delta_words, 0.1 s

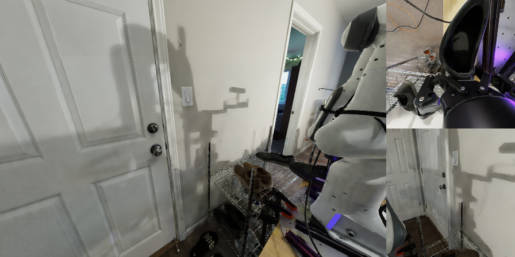R 740 460 510, 1 100 -1, -78 0 -62, 87. Camera 525, -1 27 96, 100 4 0

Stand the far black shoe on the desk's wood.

R left 2 up 36 away 1 cw 1 tipleft 1 open 1
